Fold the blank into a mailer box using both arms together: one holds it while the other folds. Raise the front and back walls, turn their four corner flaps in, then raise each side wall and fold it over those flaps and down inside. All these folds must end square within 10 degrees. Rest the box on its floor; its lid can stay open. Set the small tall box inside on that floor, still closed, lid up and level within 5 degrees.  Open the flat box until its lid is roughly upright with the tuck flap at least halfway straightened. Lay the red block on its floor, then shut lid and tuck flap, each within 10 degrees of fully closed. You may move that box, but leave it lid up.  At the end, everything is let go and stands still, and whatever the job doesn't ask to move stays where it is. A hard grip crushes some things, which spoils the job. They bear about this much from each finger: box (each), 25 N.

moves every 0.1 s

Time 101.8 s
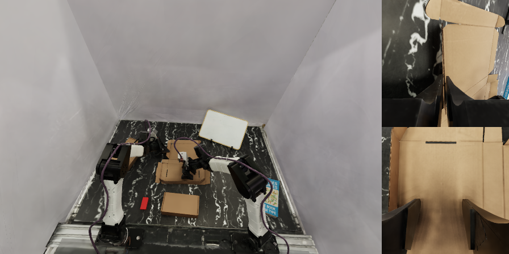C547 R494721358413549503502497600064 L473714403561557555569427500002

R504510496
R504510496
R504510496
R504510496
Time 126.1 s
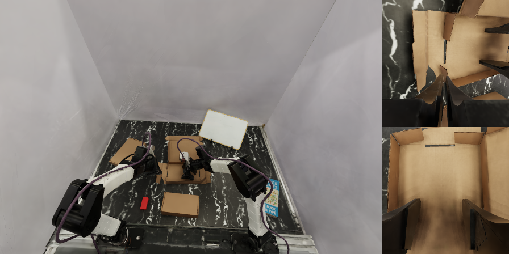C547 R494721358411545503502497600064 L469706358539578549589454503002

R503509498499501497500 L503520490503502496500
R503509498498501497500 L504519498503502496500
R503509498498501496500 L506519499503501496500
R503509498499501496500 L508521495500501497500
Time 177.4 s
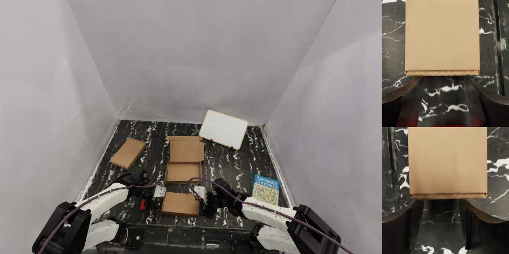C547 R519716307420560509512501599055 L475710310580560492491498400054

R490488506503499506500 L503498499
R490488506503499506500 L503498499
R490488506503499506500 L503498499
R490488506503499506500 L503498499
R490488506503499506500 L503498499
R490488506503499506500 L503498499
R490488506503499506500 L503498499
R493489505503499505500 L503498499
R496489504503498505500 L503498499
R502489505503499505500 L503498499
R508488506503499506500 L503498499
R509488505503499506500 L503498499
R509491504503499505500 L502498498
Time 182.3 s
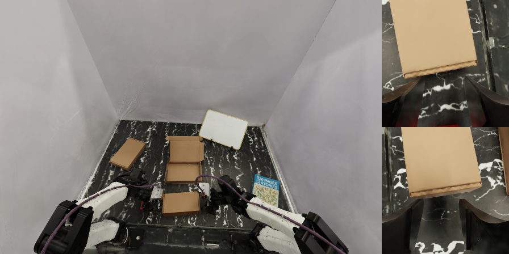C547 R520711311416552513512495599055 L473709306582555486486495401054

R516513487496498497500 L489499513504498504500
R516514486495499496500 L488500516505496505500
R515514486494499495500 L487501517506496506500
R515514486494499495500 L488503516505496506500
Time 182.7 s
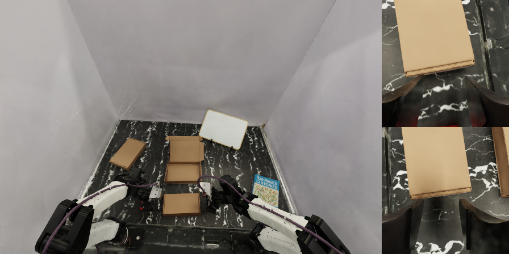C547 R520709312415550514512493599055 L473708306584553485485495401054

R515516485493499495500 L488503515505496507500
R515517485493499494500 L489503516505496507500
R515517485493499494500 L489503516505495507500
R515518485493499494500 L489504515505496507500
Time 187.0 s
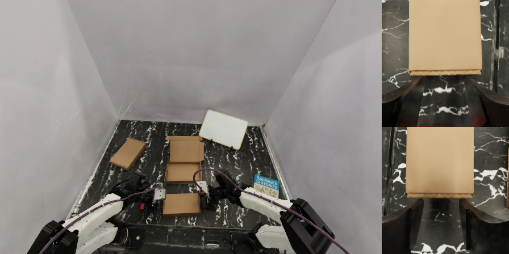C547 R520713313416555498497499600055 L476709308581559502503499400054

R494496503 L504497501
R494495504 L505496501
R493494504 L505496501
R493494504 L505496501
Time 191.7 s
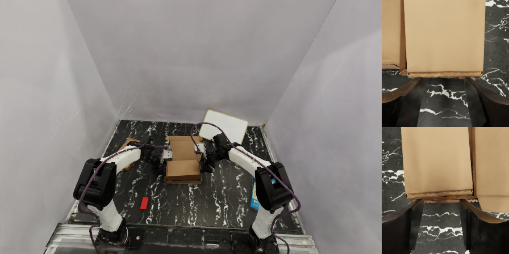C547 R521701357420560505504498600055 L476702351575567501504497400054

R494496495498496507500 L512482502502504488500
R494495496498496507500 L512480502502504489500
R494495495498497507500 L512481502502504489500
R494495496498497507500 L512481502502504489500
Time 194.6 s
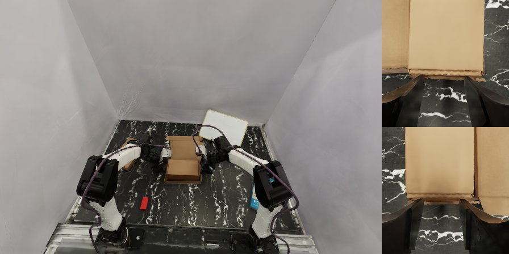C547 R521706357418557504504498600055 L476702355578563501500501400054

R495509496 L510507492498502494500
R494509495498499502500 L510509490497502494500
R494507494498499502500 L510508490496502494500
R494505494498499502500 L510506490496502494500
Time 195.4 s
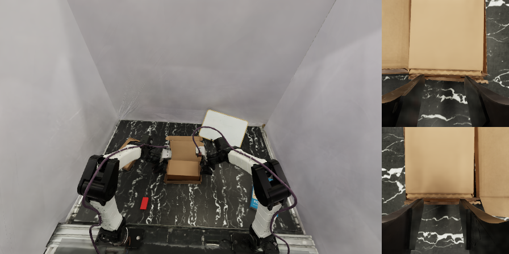C547 R521708357418557504504498600055 L476704355578563501500502400054

R494501494 L510502490496502494500
R494501494 L510502490496502494500
R494501494 L510501489496502494500
R494501494 L510501489496502494500
R494501494 L510501489496502494500
R494501494 L510501490496502494500
R494501494 L510501489496502494500
R494503494 L510503490497502494500
R494504495500499503500 L510505490497502494500
R495508494 L510510489497502494500
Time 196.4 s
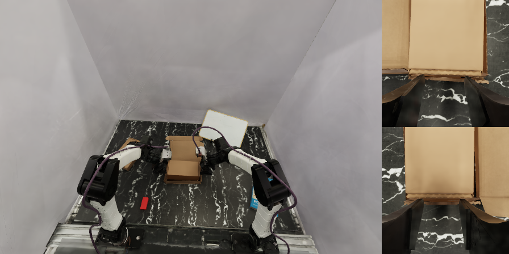C547 R521709357418557504504498600055 L476705355578563502500502400054

R495512493 L510514488496502494500
R495512493 L509516487496502494500
R496512493498499502500 L508516488496502495500
R496508494498499502500 L507512488496502495500
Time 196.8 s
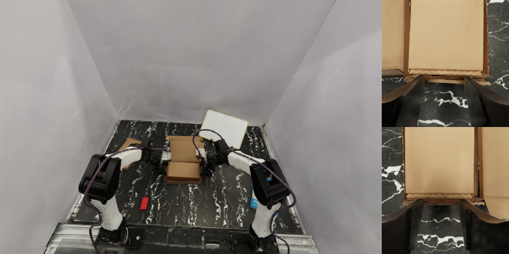C547 R521712356418557504504498600055 L477708354578562501500502400054

R496505494 L506509488496502495500
R499504494 L504506488496503495500
R502504494 L502506488496503495500
R507503492498499502511 L497505487496503496511
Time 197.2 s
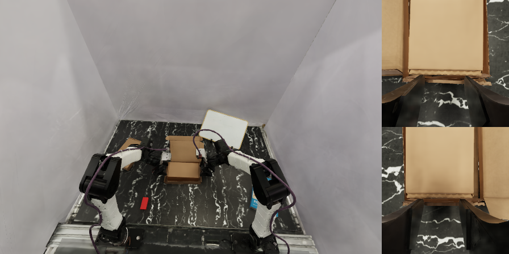C547 R521712356417556504503498600056 L476709354580561500499502400056

R512502491498498501511 L492503486495502497511
R519497491497499500508 L485497485494502498508
R526493490497500498500 L478492485493501500500
R535484490496501495500 L470483487494500502500
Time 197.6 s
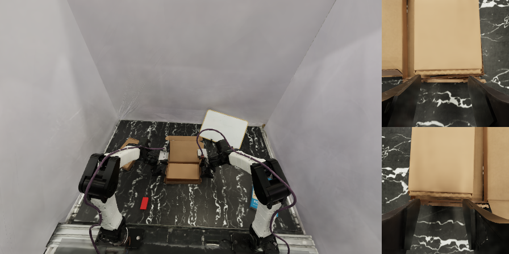C547 R522710354414551499499501600065 L475705354583555497496501400065

R543475492497503492500 L463478488494500503500
R543462489500504489500 L457475489494498505500
R540454482502503486500 L455472489494497506500
R532460476502502485500 L454479493493492507460
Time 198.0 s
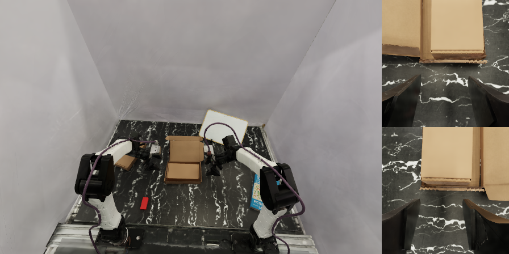C547 R528701353414551500500500600065 L467697357584554500498503400065

R528470476501503484500 L452486496492488507460
R526490481499504484500 L462496493491490507460
R526504487497505484500 L460503497490487507479
R524509492498505485500 L458508501489484507484
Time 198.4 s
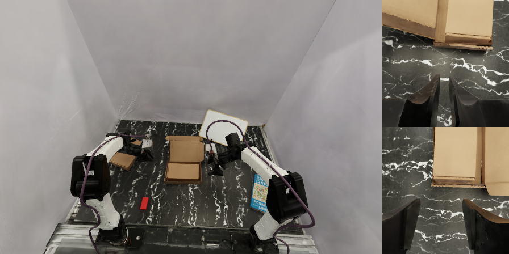C547 R530691348416554500499498600065 L456691362584554510510503400007

R522509495499504486500 L460511502488483507494
R521508497500504487500 L454514506487480508500
R520507498500504488500 L453517510486478508500
R520507498500504488500 L456519509486480508500
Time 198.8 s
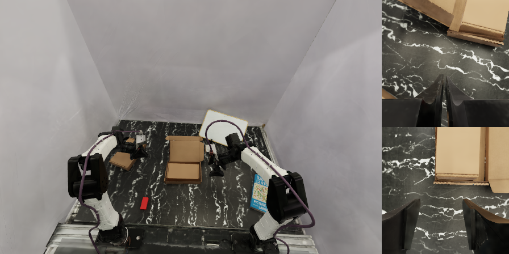C547 R531691347417556499500500600065 L448689368582554520525499403002

R518506499501504489500 L452522511486478509500
R515504501502503491500 L449523512485477510500
R511503502502502493500 L453522510486479510500
R508504502501502495500 L449521512486477510500
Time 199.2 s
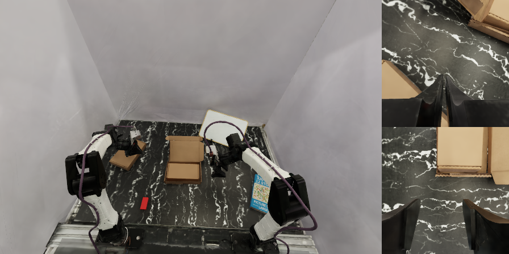C547 R534692346421561501501500600065 L439690376577556531541495409002

R505505502500501497500 L448522512486475509500
R502503503 L452521509486477509500
R501502502 L449522511486476509500
L447522512485475509500
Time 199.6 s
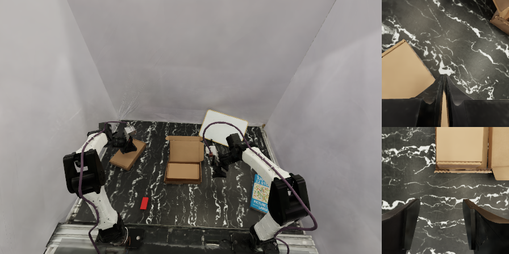C547 R535692346422563501501499600065 L432691382571558539554491416002

L450521510486476509500
L447522510486474509500
L445522511486473508500
L449521509486475508500
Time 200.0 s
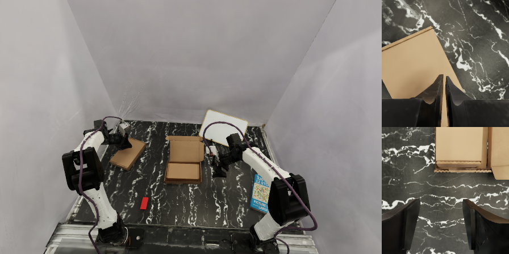C547 R535692346423563502502499600065 L421693391561562549569488429002

L446521511486474508500
L444521511486473508500
L448520509487475508500
L448522509488474508500
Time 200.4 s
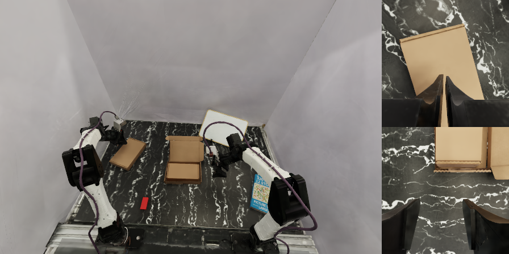C547 R535692347422563502502499600065 L413694398553565555579486440002

L451523506488475508500
L453522507488476508500
L456521505489478508500
L460522501490479508500
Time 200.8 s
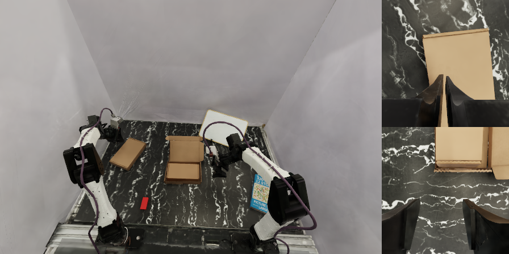C547 R535693347423563501502500600065 L405696405543568559587485454002

L465524498490481507500
R498499500 L467524497490482507500
L469525497490483507500
L469523496491484507500
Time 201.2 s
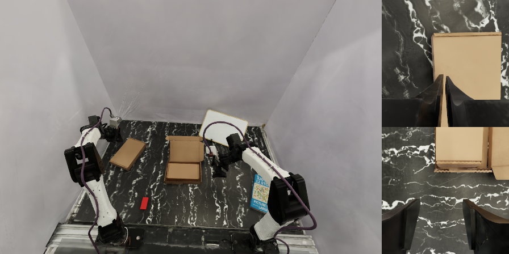C547 R535693347422563501502500600065 L402699407538570560591484461002

L471520495492486507500
L473520495492486507500
L474521495492487507500
L475520494492488507500
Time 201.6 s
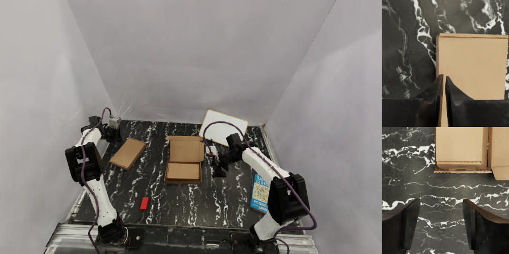C547 R535693347422563501502500600065 L401701408536571561592483465002

L476518493493489507500
L477516492493489508500
L477514492493490508500
L478514491493490507500
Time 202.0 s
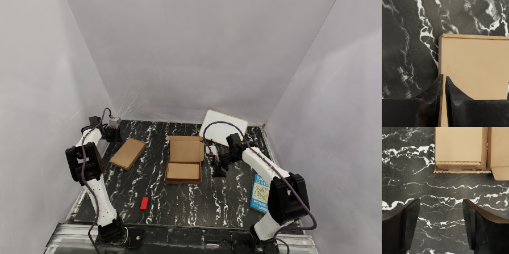C547 R535693347422563501502500600065 L400702409534571561593484467002

L477514490493490507500
L481514491493492506500
L483513491494493506500
L486512492495495505500
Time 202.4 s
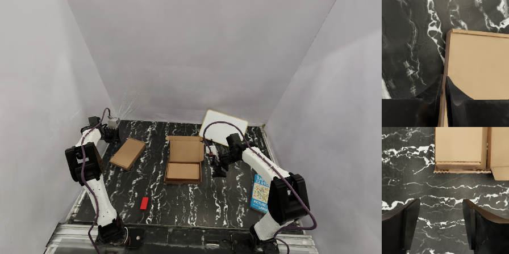C547 R535693347422563501502500600065 L397704409528574561595487472002

L491510494496496504500
L496507495497498502500
L499505497
L501502499
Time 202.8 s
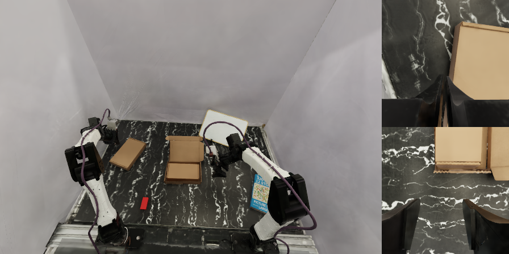C547 R535693347422563501502500600065 L395706408524577559596489475002

L502501499
L502500500
L502500500
L502499501
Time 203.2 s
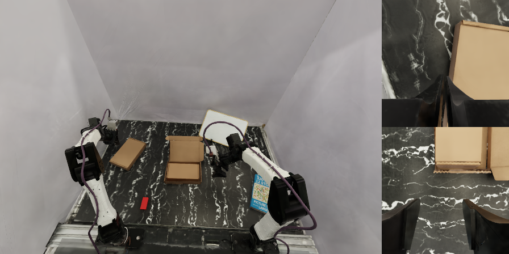C547 R535693347422563501502500600065 L395706407524577559596489475002

L502499501
L502499501
L501499501
hold
L502499501
R500500501501500499500 L499502500501503500500
L497506499501506500500
R494500503504498499475 L495515498501507500500
R488499504506496498475 L492523498502508500500
R474498504511492497482 L495524498502506500500
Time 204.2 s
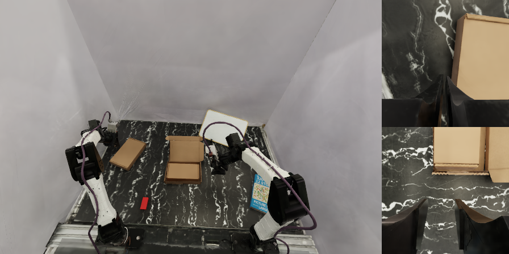C547 R533692348422562502500497600041 L394712406527578557595487472002

R462498503514488495500 L500522499503504500500
R469501503512490495500 L503514501503503501500
R469502505513490494500 L508505501504501500500
R470503507515490494500 L512498501504499500500
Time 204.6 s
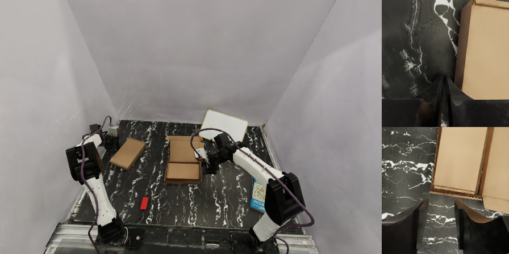C547 R522691347423564498486487598041 L394718405528577557595487472002

R473502508514491494500 L513496499504498499500
R467501506516488494500 L521494495502495498500
R464500507518488494500 L530494490501493496500
R471501508516490494500 L531494489499493495500
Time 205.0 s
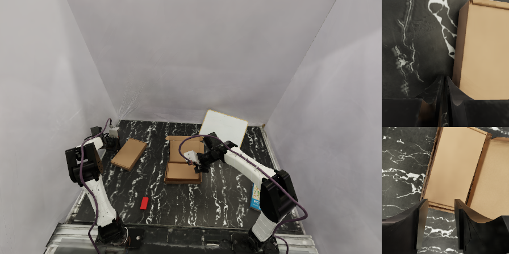C547 R511691348426567496473476593041 L398717403526575561596486476002

R467501508517489495500 L534494488499491495500
R466501509518488494500 L532493488499489495500
R470500510517490495500 L526493488499490497500
R466502506518488495500 L528493488499489496500
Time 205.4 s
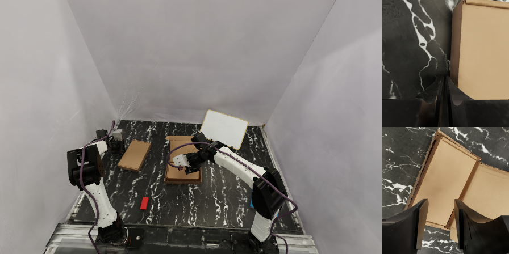C547 R500691350429570495460466585041 L406717398526575561597481483002

R465503505519488495500 L528493489499488496500
R471502506517490495500 L524492490500489497500
R467504503518489495500 L527492489500489497500
R466506500518488495500 L527491489500488497500
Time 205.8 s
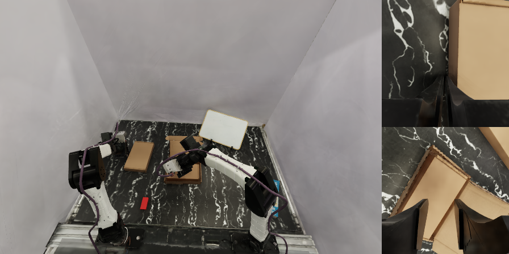C547 R489692349432573494448458574041 L413717394523575562597476493002

R471506501517489496500 L523491490501489498500
R467508499518488496500 L525491489500489497500
R466508498519488495500 L526491490501488497500
R469505501518490496500 L521491491501489498500
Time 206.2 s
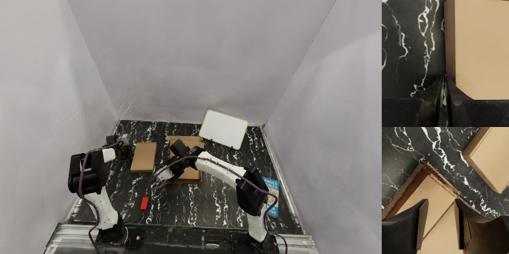C547 R479694348435576494437451561041 L421717390521575563596472502001

R465505499519488496500 L522490490501490498500
R465506498519487496500 L520489490501491497500
R470505501518490497500 L516488491502492498500
R467507499519488497500 L509484493502494497500
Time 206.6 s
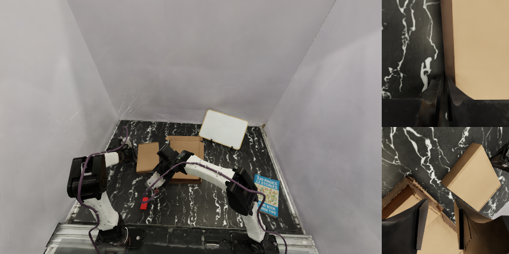C547 R467696346438578495429446545041 L427717385520576562594468509001

R465508499520487497500 L502479496504496496500
R468504502518489498500 L498478499504497496500
R470514501520488498500 L497478496504498491538
R474523500521486497500 L497479492504499485538
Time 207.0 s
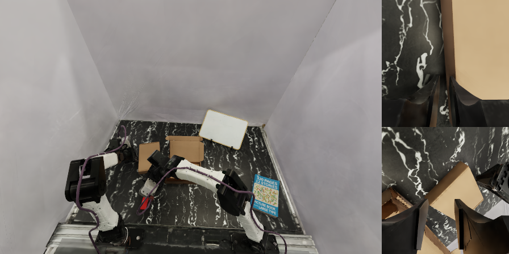C547 R457700344440580497423443527041 L426713385522574564592463511025

R482519504518490498500 L498483493503500487527
R486526506516491497500 L503484491503501484500
R491526508514492497500 L509485491504503484500
R493528509513493497500 L510485491504503483500
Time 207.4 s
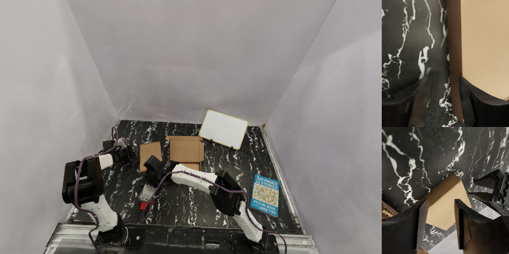C547 R452706345441581500420442512041 L425711382532570564586450512039

R497524506510495496500 L507486493503502487500
R498523507508497496500 L506485495504502485500
R499519509507498497500 L507485494504502484500
R498517510507498497500 L507487492504502483500
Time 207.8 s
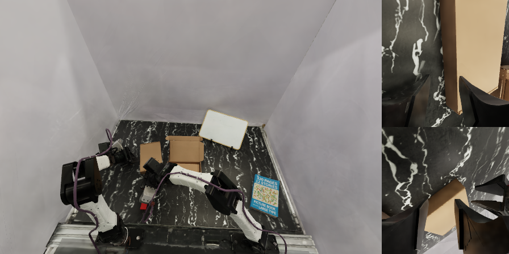C547 R451711347443582500418443507041 L425709380541564565578439511039

R498512510506499498500 L506490491504502482500
R499506511506500499500 L507491492504503482500
R498500511506501500500 L507492492504503482500
R497496510506501501500 L507494492503503482500
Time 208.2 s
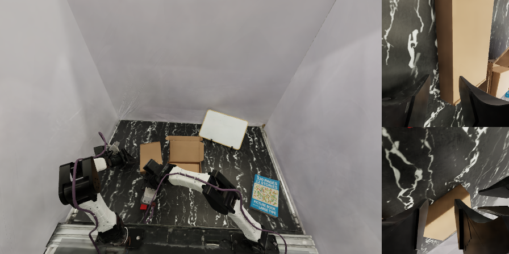C547 R451715347445583499417445504041 L425708377551557565567427511039

R498496509505502500500 L507494491503502483500
R499498509505502500500 L506494494503502487500
R499499508505502500500 L505494496503502491500
R501500508505502499500 L504493499503502494500
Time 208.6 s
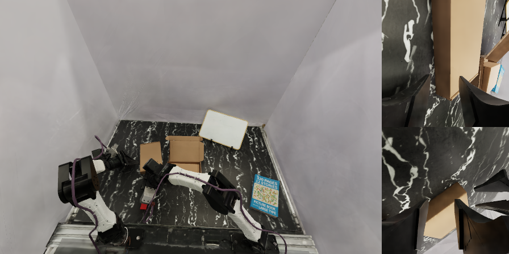C547 R450714348444583501417444504041 L425707375557551565559420511039

R501501507504502499500 L503494500503502496500
R501501505503501499500 L501495500502501497500
R501501503 L501496500
L500497500
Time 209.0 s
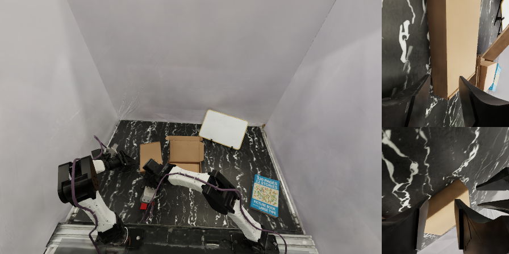C547 R450714349445583504417445503041 L426706375559548565557418509039

L501498500
hold
hold
hold
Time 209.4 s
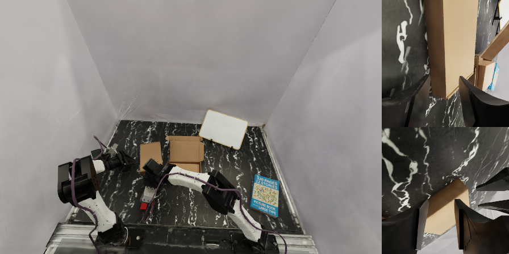C547 R450714349445583504417445503041 L426706375559547565556418508039

hold
R499501501 L499502502500499501500
R499503502499498500500 L498504505501497501500
R497505508 L499507506500496501500
R495506511499497500500 L500510506500496501500
R497506511498497499500 L499509506499496501500
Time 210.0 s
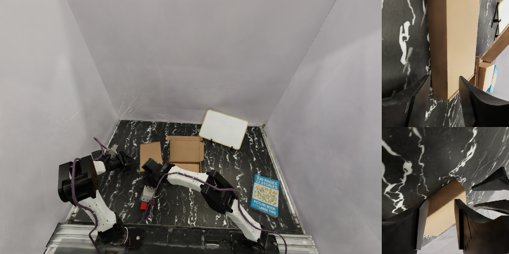C547 R448714351444583505417444500041 L426707375559546567555417510039

R501506511497498499500 L498506505499497502500
R503504509497498498500 L498504505500498503500
R502503507497499499500 L498503504500498503500
R502504506497499499500 L498504504499498503500
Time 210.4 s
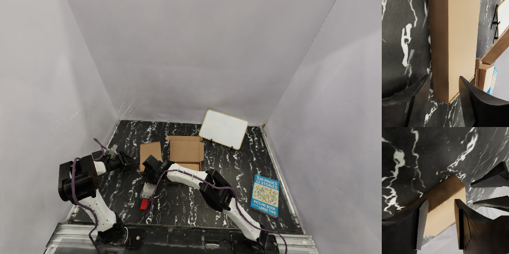C547 R447715355444582505417444499041 L425708376558545568554416510039

R502504506496499499500 L499504503499498503500
R502504507496499498500 L499504502499499503500
R503503505496499498500 L500503502
R505504502497499498500 L501502501
